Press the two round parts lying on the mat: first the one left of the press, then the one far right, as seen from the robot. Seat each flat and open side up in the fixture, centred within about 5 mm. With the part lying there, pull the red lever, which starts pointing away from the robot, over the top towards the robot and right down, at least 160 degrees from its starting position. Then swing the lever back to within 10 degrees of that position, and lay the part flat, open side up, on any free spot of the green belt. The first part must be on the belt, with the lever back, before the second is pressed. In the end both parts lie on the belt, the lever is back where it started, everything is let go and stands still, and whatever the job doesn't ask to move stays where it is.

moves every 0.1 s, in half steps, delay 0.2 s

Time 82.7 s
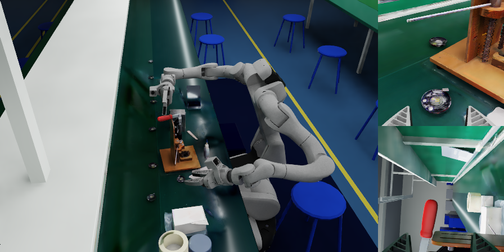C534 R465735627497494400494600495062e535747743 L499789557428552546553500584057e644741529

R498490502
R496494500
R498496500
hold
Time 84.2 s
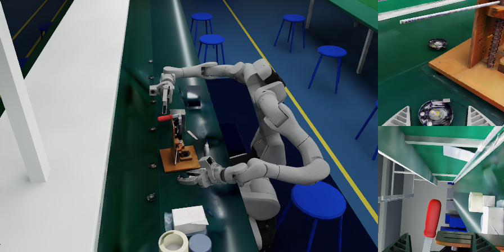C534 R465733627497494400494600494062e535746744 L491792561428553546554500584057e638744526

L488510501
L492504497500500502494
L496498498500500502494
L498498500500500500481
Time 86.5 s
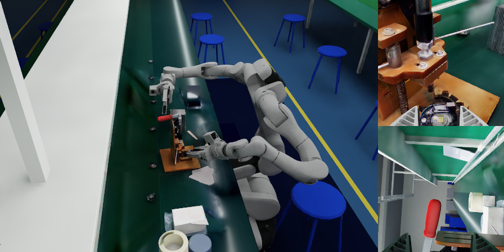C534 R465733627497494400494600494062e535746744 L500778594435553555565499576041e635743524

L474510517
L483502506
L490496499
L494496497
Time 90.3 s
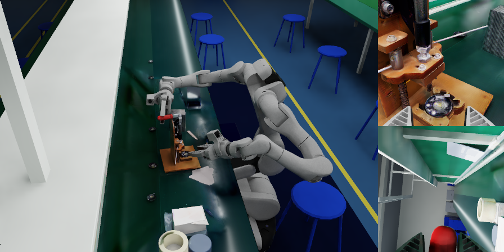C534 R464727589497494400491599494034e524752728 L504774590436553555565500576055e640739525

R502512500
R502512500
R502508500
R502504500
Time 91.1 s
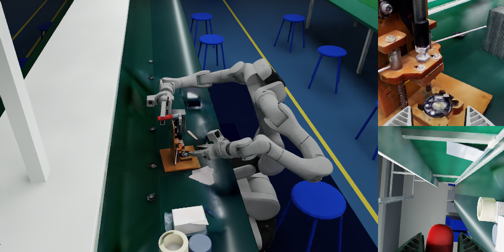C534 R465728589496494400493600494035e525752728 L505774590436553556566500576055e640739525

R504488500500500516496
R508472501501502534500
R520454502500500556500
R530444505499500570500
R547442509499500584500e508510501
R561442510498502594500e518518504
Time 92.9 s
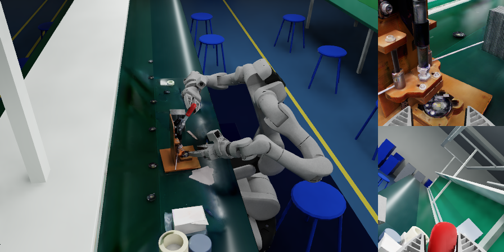C534 R504715597502496400430429502031e553764741 L505774590436553556565500576055e640739525

R514550501500500558500
R508540501499500546500
R504524500500500524500
R504516498501498506500
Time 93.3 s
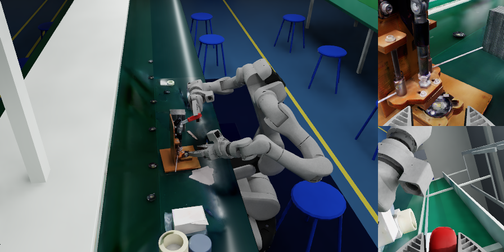C534 R510726598503497400473404502031e561770739 L505774590436553556565500576055e640739525

R504514498
R504514498
R504512498
R504512498
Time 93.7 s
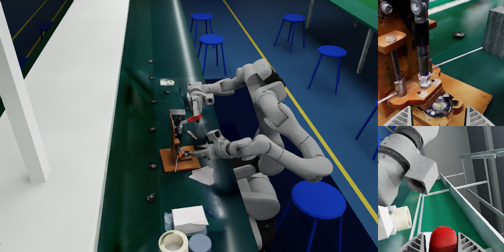C534 R510727598503496400479402503031e562771738 L505774590436553556565500576055e640739525

R504512498
R504512498
R504498498504498484500
R504484498503498466500
R496462498504498446500
R486448499503498432500
R470434495502498420500
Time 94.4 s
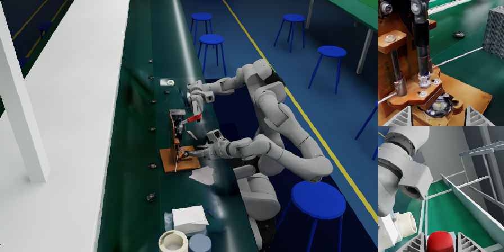C534 R511725598504496400461408502031e561770739 L505774590436553556566500576055e640739525

R459430492501498410500
R437434487502498400500e406484460
R421438486503498394500e390484436
R403452482501498388500
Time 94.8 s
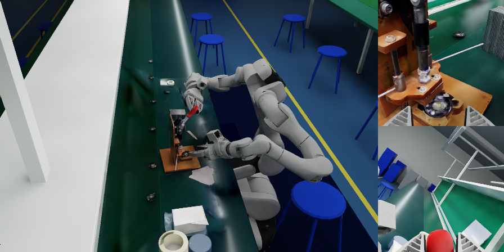C534 R503713597504494400413450499031e551766738 L505774590436553556566500576055e640739525

R393468481502498386500
R395494481504498386500
R401512482503496388500
R413532483501496392500e456486443
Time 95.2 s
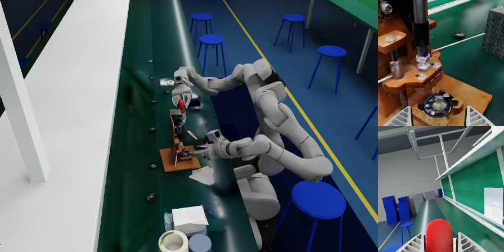C534 R484709593501491400405531496031e534764725 L505774590436553556566500576055e640739525

R421546486503496394500e472490463
R441552490501496408500
R452552493502498420500
R462544498504500440500
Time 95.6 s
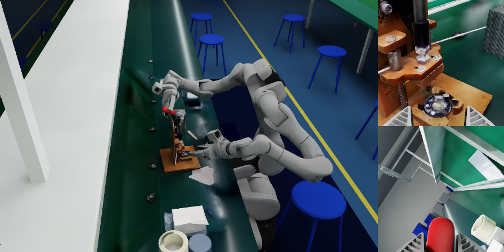C534 R470719590499492400453588493031e526762716 L505774590436553556566500576055e640739525

R472534501504502456500
R482516502502502478500
R484504502503504494500e500502496
R486500503
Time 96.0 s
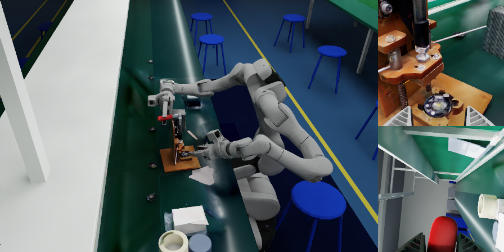C534 R467728589498493400492599493032e527763717 L505774590436553556566500576055e640739525

R490500501
R494498499
R494498499
R494498499
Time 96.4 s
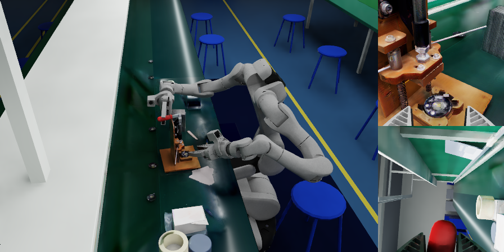C534 R466729589497495400493600495032e527763717 L505774590436553556566500576055e640739525

R494498499
R493500505498500500506 L489508509
R495500512498500500506 L480516518
R497498526500500502518 L459526530
R498500538500502504515 L446536539
R498500554499502510510 L453530531
R502504562501500514500 L462520520
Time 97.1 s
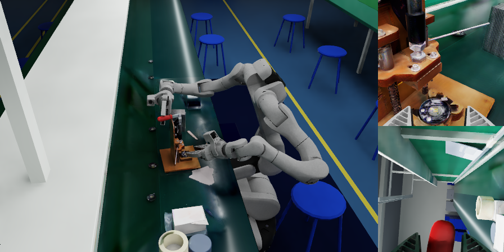C534 R465729592497494400492600494045e528763718 L500779596437553556566498576055e634741522

R499508568502500516500 L475514509
R499508568500500516500 L484510502e489492493
R500508560501500514505 L490508499e498490496
R501508552501500512505 L496508500
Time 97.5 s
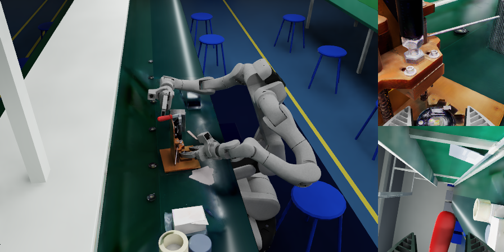C534 R465728605497493400482598494051e530761723 L494784601436553556566499575055e626743519

R500506540501502510500 L498504498500498502495
R501504532501500508500 L498502496500498502495
R502504522e504486522 L500502498500500500479
R498502516e504484524 L500502500500500500483
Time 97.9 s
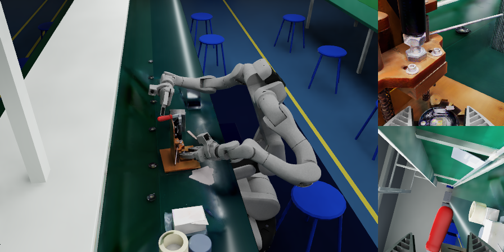C534 R465729614497493400474596494054e531761726 L493785600435552556565500576052e625742519

R493496509 L502502500500500500493
R492486503 L500502500500500500494
R494488501 L500502500498500500494
R494488501 L500502500498500500504
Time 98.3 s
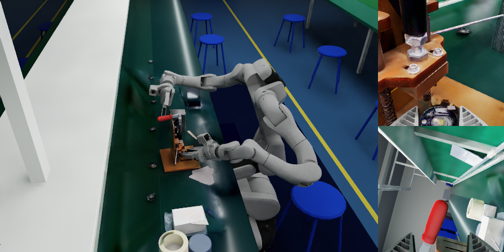C534 R466731617498494400474597494054e532759729 L493785600435552556565500576040e626742519

R496490502
R496494500
hold
hold
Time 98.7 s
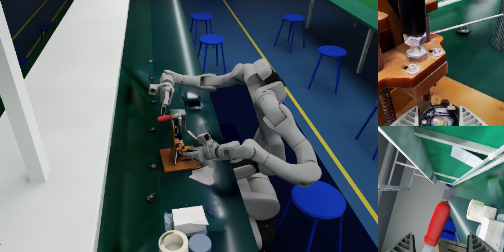C534 R465729617498494400473596495054e531759729 L493785600435552556565500576040e626742519

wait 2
R498504518502506504500 L507488495500500500506
R496508536503510506500 L511474489
R496532576511518509500 L532464463
R493550608517526512500e586492583 L551464437
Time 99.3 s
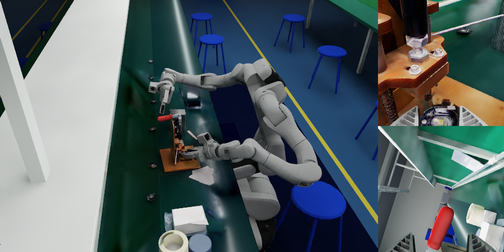C534 R464727619495494400470595496054e533758731 L494783599435552555565500576040e627741519

R493564630521530512500e607488589 L528486404502494498500
R494574636523532512500 L498502383504490498500
R496578638523530512500 L474506365504488502500
R498582635521526512500 L466508364502488502500e499480492
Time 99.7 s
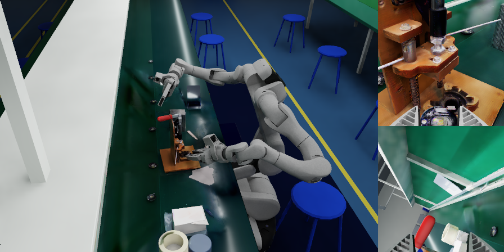C534 R459730643476501403458590512054e547757744 L499778585435552555564500577040e637738523

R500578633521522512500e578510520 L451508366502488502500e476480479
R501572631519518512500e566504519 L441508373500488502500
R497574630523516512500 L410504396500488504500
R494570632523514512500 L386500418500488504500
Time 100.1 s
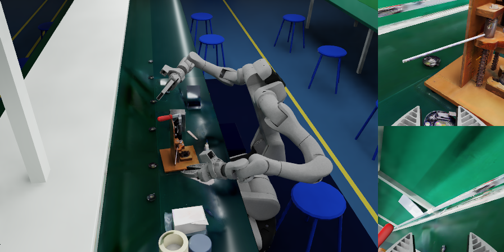C534 R455739673456510411450579534054e561759749 L492781558430551550557498582035e636735521

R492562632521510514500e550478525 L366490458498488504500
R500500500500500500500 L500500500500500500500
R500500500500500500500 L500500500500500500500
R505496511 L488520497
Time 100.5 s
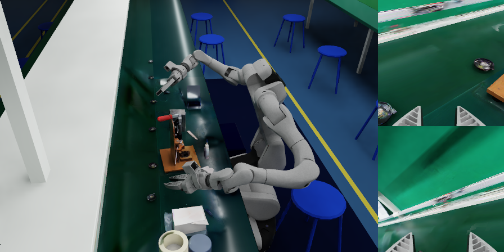C534 R452748697446516417446568549054e568758752 L475783546427551545551498586034e621735515

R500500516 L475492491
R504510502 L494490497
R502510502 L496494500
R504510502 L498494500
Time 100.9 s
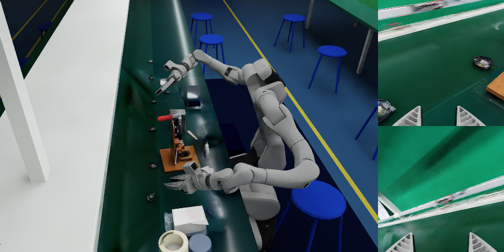C534 R452746698446515417444567549054e568758752 L474785546427552545550497586034e621735515

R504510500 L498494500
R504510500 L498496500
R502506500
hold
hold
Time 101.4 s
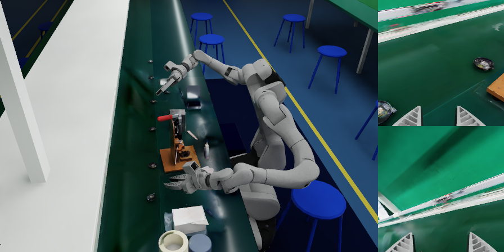C534 R452747698446516417445568549054e568757752 L474785545427551545550497586034e622735515

hold
R498508516504500502500 L512500505500500500506
R499516532506502503500 L525500509500500500506
R495536570514504505500 L556508520498498500516
R494552598519506508500e543460531 L582514526496498500513
R496560616523508510500e545460529 L591520529498496498512
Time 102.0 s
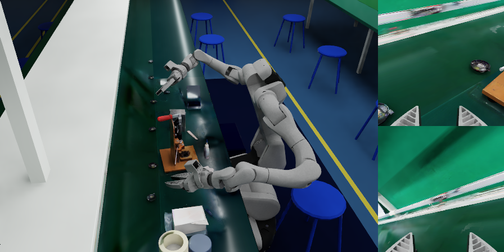C534 R452750703445518418444565552054e570756753 L477783547426550544550498586041e625735516

R499572625527508509500 L587518529500496496507
R503564627527510509500 L578514524498498498500
R503556627527512511500 L572514521
R509556626527512509500 L552510517
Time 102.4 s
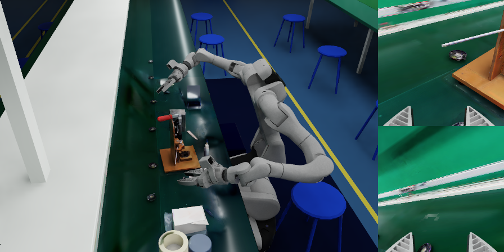C534 R451760727439527425442550565054e577750757 L492784552425551542549500587055e641736525

R517556628527514509500e537486508 L537510510
R525556627527516507500e550490505 L518506504
R535568628530518505500 L508504501
R539564625530520503500 L504504500
